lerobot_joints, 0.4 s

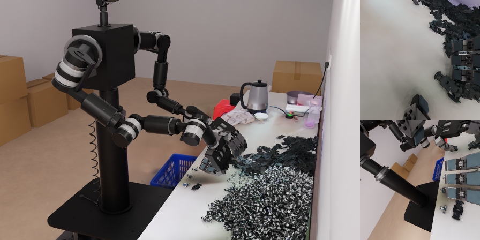R joints 145 -74 -69 -40 18 84 9, 498 -141 202, -91 42 -3, -1 4 100, 77, tips -110 -54 138, -132 -139 137, -108 -161 136, -83 -180 129. L joints -82 -88 -99 81 -79 -15 -59, 514 191 28, 1 49 -87, 99 11 7, 85, tips -112 53 139, -136 146 136, -111 166 136, -88 187 128. Camera 932 -1682 907, -32 88 -34, 94 34 0
{"right_j1.pos": 144.9, "right_j2.pos": -73.8, "right_j3.pos": -69.0, "right_j4.pos": -39.6, "right_j5.pos": 18.4, "right_j6.pos": 84.4, "right_j7.pos": 9.3, "right_grip.pos": 67, "right_thumb_x.pos": -109.6, "right_thumb_y.pos": -54.3, "right_thumb_z.pos": 138.0, "right_index_x.pos": -131.5, "right_index_y.pos": -139.3, "right_index_z.pos": 136.6, "right_middle_x.pos": -108.0, "right_middle_y.pos": -160.9, "right_middle_z.pos": 136.2, "right_ring_x.pos": -83.1, "right_ring_y.pos": -179.7, "right_ring_z.pos": 129.0, "left_j1.pos": -82.4, "left_j2.pos": -87.9, "left_j3.pos": -99.3, "left_j4.pos": 81.0, "left_j5.pos": -78.9, "left_j6.pos": -14.6, "left_j7.pos": -59.4, "left_grip.pos": 74, "left_thumb_x.pos": -111.9, "left_thumb_y.pos": 53.0, "left_thumb_z.pos": 139.0, "left_index_x.pos": -135.9, "left_index_y.pos": 145.9, "left_index_z.pos": 136.1, "left_middle_x.pos": -110.8, "left_middle_y.pos": 166.1, "left_middle_z.pos": 135.9, "left_ring_x.pos": -87.6, "left_ring_y.pos": 187.1, "left_ring_z.pos": 127.8}

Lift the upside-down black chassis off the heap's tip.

{"right_j1.pos": 144.9, "right_j2.pos": -73.8, "right_j3.pos": -69.0, "right_j4.pos": -39.6, "right_j5.pos": 18.4, "right_j6.pos": 84.4, "right_j7.pos": 9.3, "right_grip.pos": 67, "right_thumb_x.pos": -109.6, "right_thumb_y.pos": -55.0, "right_thumb_z.pos": 137.7, "right_index_x.pos": -131.5, "right_index_y.pos": -139.2, "right_index_z.pos": 136.6, "right_middle_x.pos": -108.2, "right_middle_y.pos": -161.2, "right_middle_z.pos": 136.2, "right_ring_x.pos": -83.6, "right_ring_y.pos": -180.4, "right_ring_z.pos": 128.9, "left_j1.pos": -78.2, "left_j2.pos": -89.6, "left_j3.pos": -99.1, "left_j4.pos": 85.0, "left_j5.pos": -78.4, "left_j6.pos": -14.2, "left_j7.pos": -59.1, "left_grip.pos": 74, "left_thumb_x.pos": -111.8, "left_thumb_y.pos": 53.9, "left_thumb_z.pos": 138.5, "left_index_x.pos": -138.7, "left_index_y.pos": 149.2, "left_index_z.pos": 135.8, "left_middle_x.pos": -110.8, "left_middle_y.pos": 166.1, "left_middle_z.pos": 135.9, "left_ring_x.pos": -88.0, "left_ring_y.pos": 187.6, "left_ring_z.pos": 127.7}
